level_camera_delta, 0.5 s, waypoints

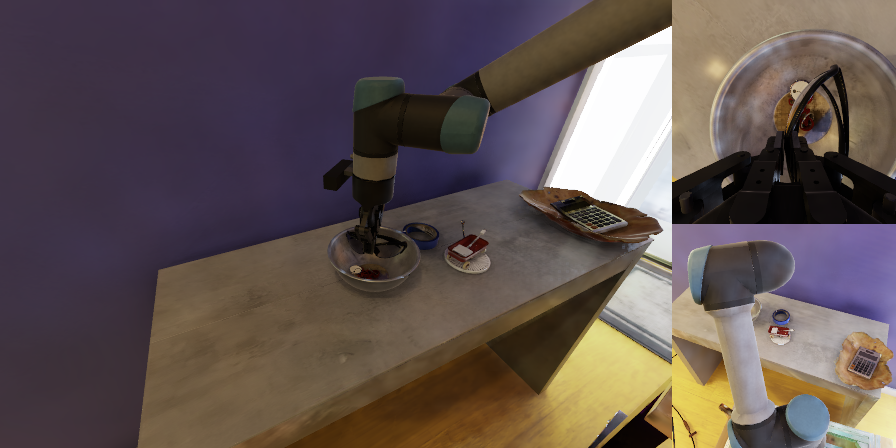R 63 347 469, 0 100 0, 39 0 92, 6. Camera 452, -1 54 84, 100 2 0

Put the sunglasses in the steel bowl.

R500554498500500500495
